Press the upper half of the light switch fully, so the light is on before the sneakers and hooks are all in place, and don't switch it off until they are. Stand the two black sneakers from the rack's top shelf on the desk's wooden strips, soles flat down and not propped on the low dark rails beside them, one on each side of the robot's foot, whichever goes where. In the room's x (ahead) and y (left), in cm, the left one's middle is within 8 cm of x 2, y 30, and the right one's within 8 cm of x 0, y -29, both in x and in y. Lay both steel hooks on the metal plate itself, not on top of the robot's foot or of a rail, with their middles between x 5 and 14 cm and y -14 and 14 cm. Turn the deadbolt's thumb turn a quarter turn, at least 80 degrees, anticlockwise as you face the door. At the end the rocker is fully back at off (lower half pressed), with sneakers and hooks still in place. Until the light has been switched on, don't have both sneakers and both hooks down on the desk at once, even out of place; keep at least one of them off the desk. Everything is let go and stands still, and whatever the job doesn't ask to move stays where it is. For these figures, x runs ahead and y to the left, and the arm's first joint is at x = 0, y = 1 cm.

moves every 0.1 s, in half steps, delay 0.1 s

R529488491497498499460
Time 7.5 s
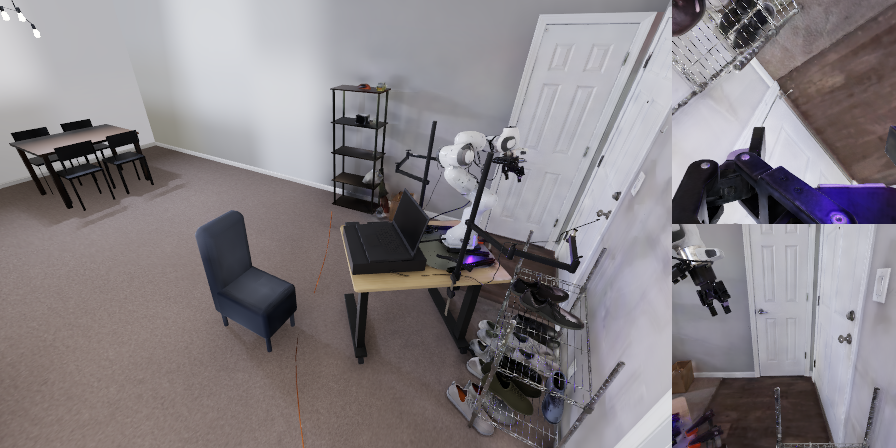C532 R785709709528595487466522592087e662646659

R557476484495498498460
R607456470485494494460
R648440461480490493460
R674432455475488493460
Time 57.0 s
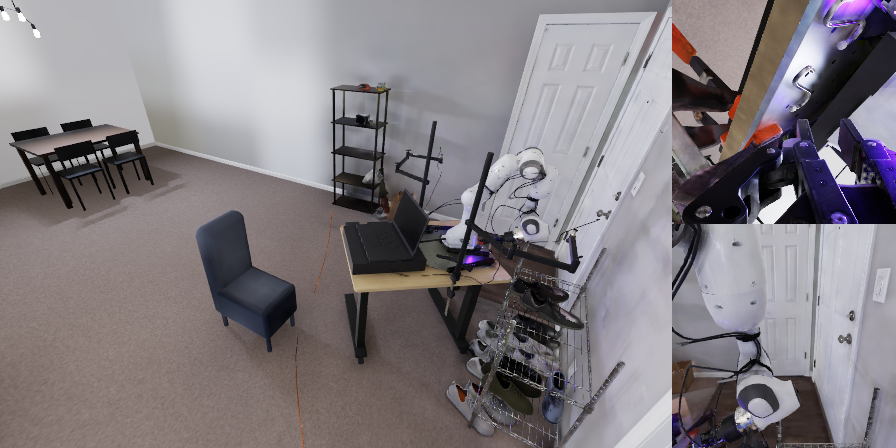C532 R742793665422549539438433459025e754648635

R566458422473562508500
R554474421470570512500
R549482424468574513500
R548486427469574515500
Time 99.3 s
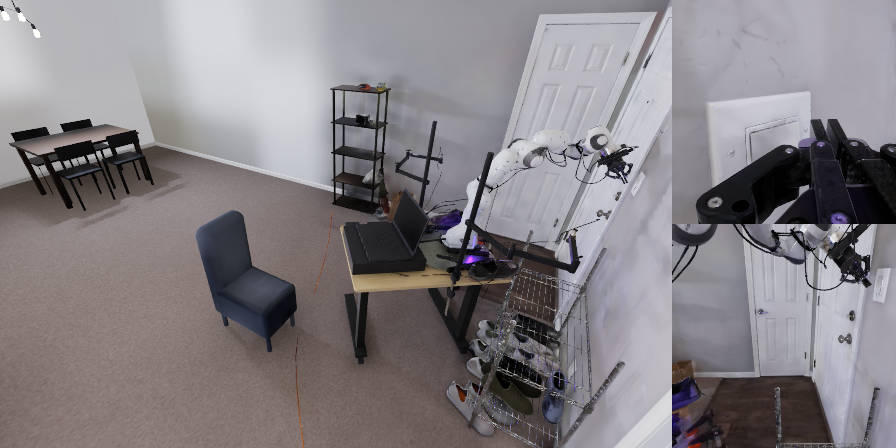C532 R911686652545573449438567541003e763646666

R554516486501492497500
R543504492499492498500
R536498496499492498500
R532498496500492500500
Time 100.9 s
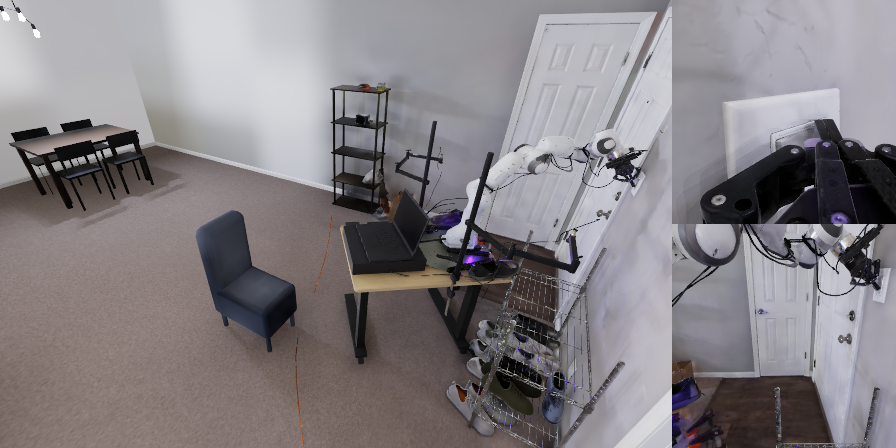C532 R919687650547573450438567541000e770652666

R426464553
R418470551
R423484539
R432494529
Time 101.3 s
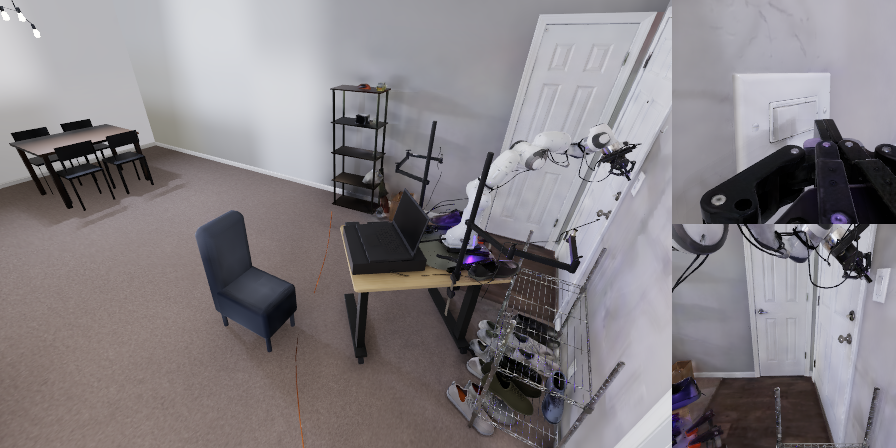C532 R914681656549572450438568538000e766648667

R446506519
R458512512
R465514508
R470514508
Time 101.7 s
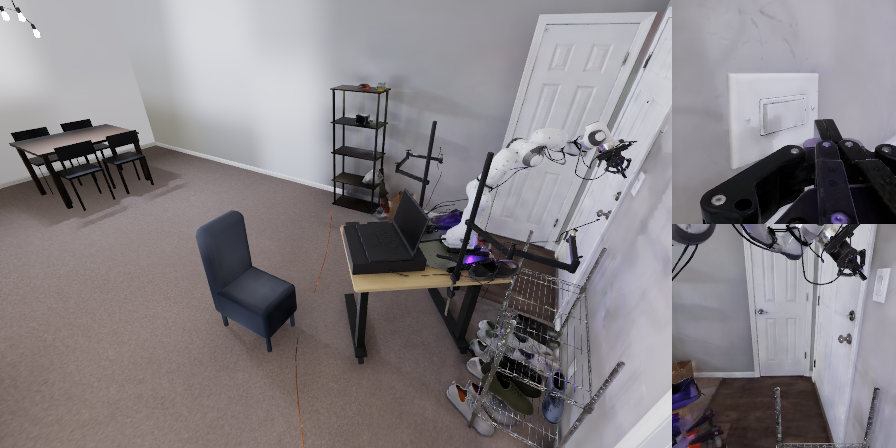C532 R910679658548572450438568538000e761645668

R475512505
R481510504
R489510501
R497508502
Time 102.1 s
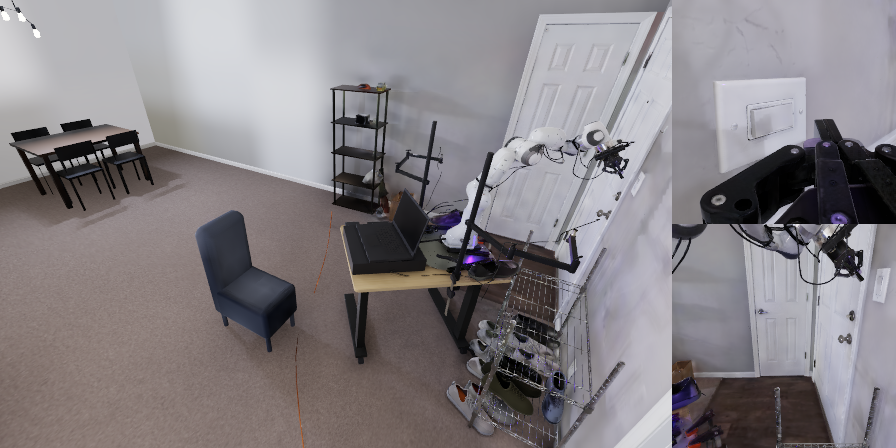C532 R906680659547573451437567540000e759643668

R504504503
R508500502
R508498502
R507498501
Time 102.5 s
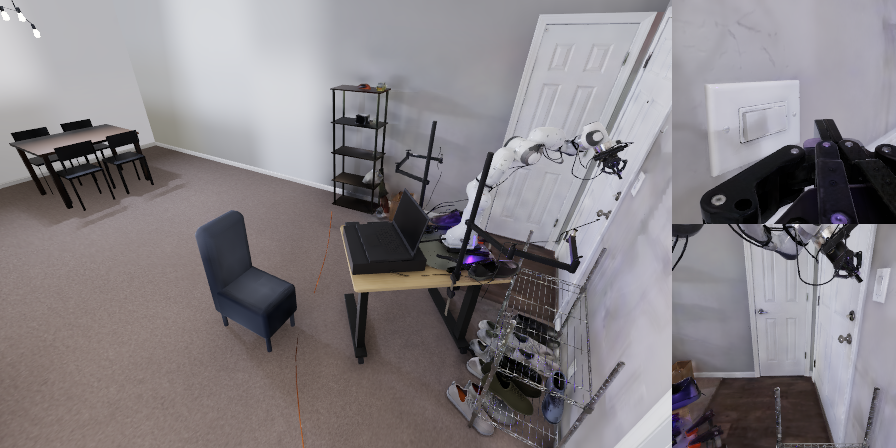C532 R906681659547574451437567540000e758642668

R507498501
R506500499
R504500500
R504500500
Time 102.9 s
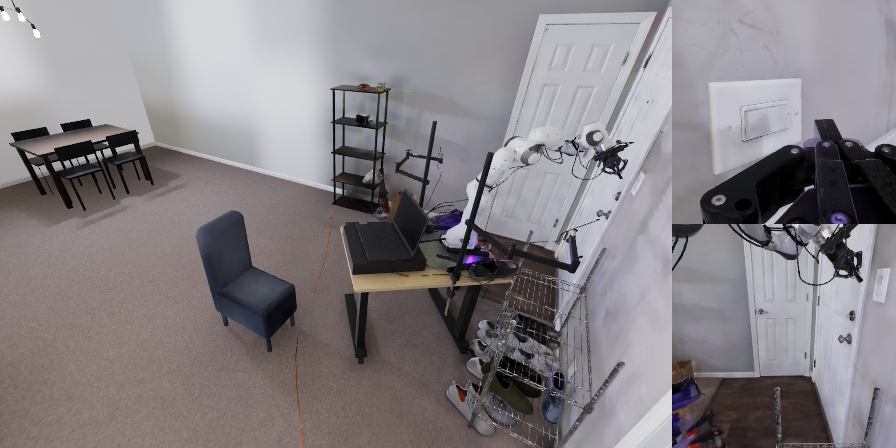C532 R906681659547573451437567540000e758642668

R504500500
R504500500
R496478514500500500540
R486456528500500500540
R479440537500500500540
R471434539498500501540
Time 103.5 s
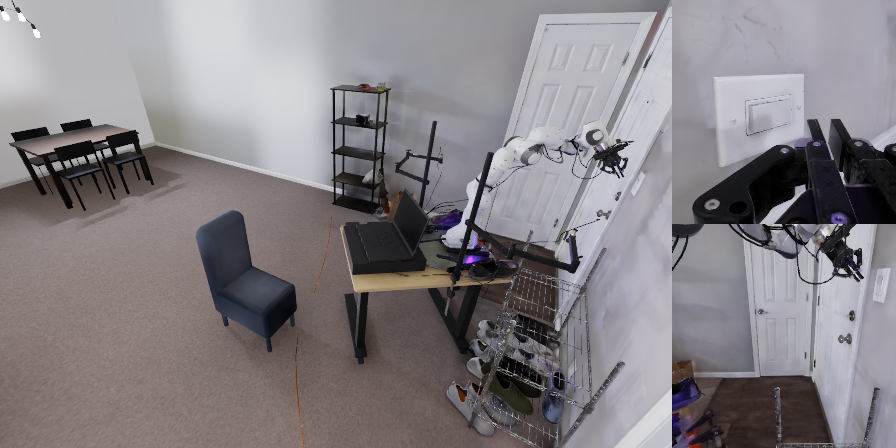C532 R906677661549573452438568540019e758642669

R470444533497500504540
R473458522497502504540
R481476511498502505540
R486488503498500505540
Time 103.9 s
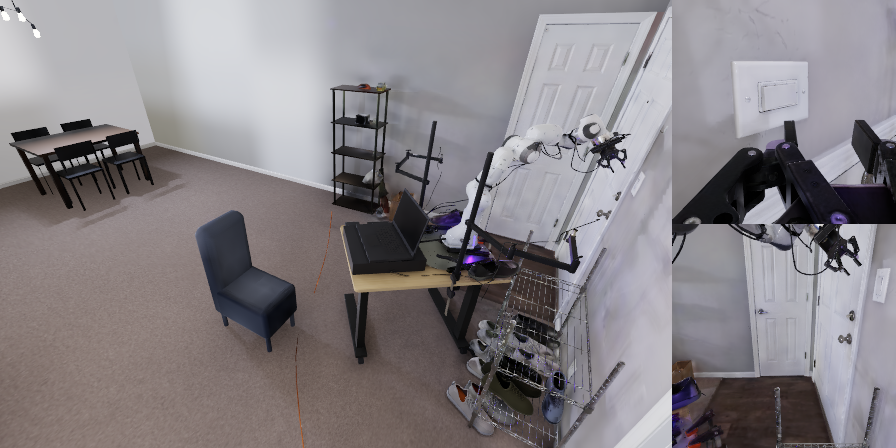C532 R904671666549572452439568540049e756641670

R488494500498500505533
R490496499498500505525
R490496499498500505516
R490496499497500506507
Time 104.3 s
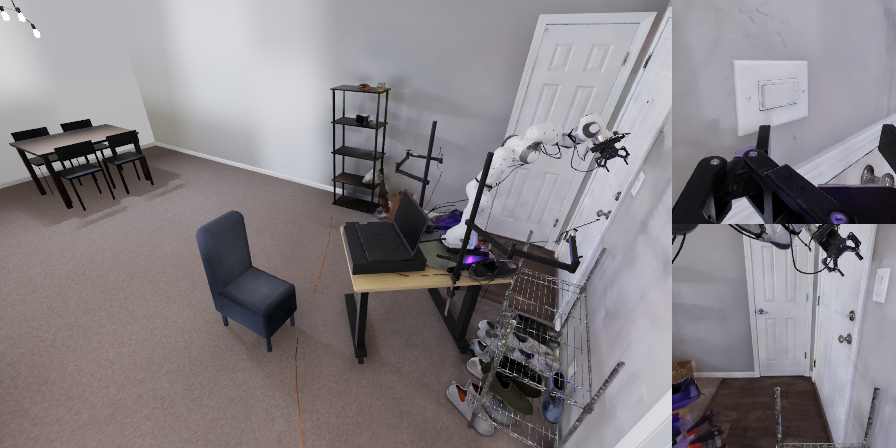C532 R903670666549573452439568540087e756641670

R491494500
R494494501
hold
hold
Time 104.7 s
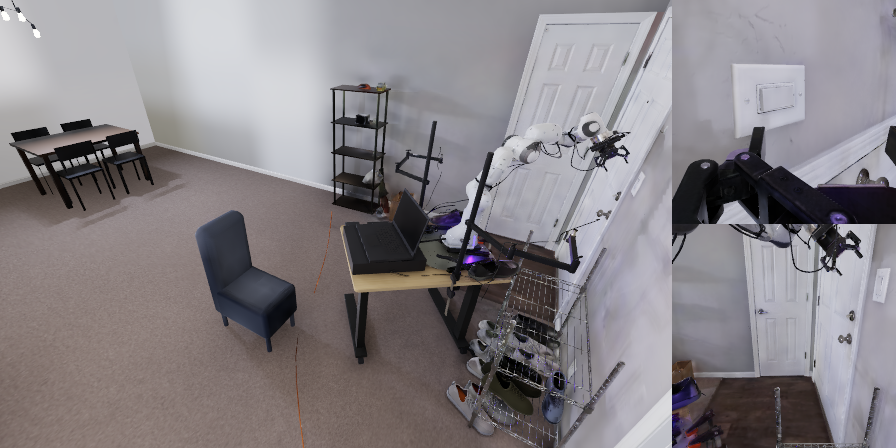C532 R902669666547573451437567539087e756641671

hold
R503502498
R503502498
R503502498
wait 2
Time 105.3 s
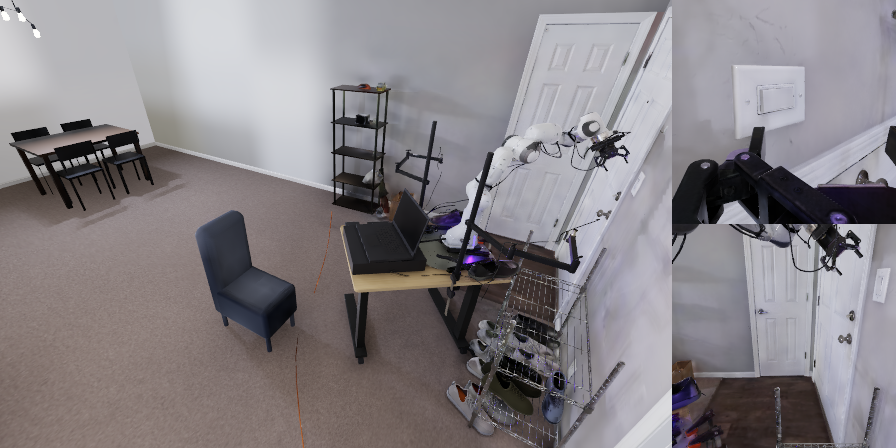C532 R902669666547573451437567539087e756641671

hold
hold
hold
hold
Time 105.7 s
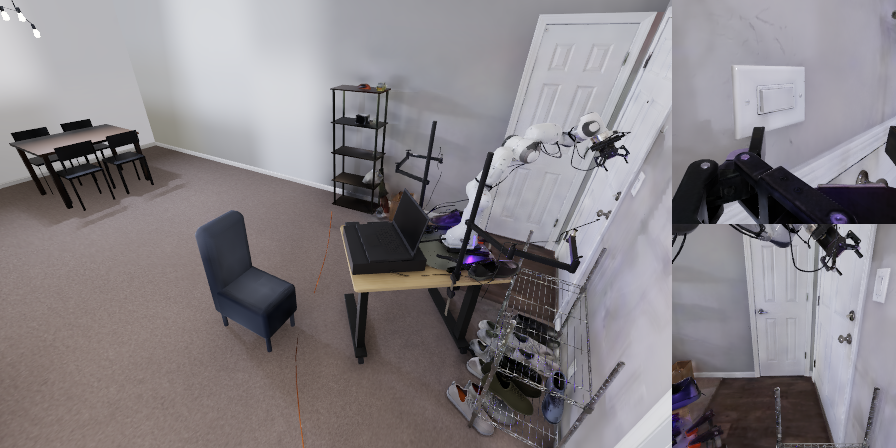C532 R902669666547573451437567539087e756641671

hold
hold
hold
hold
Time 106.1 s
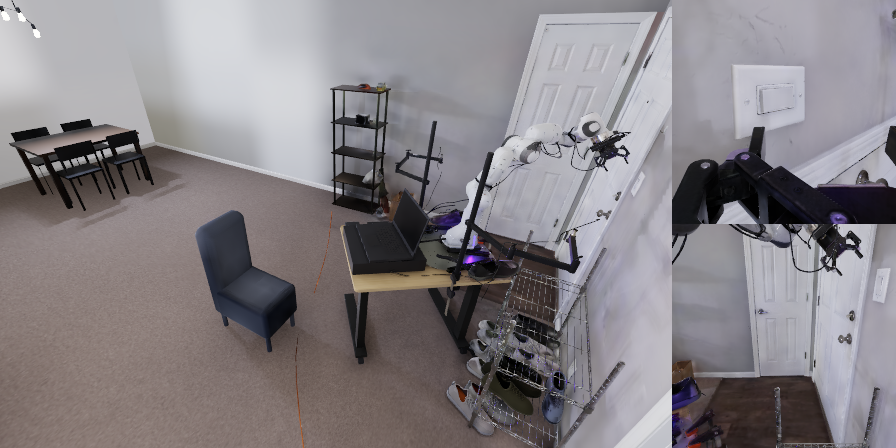C532 R902670666547573451437567539087e756641671

hold
hold
hold
hold
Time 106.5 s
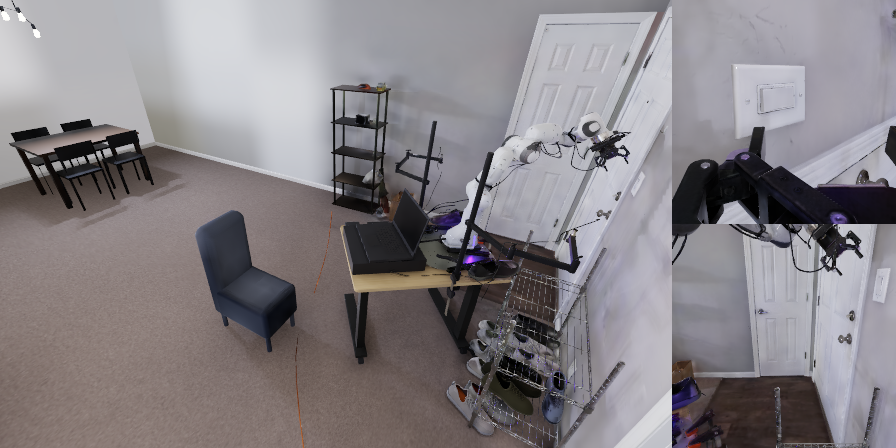C532 R902669666547573451437567539087e756641671

done
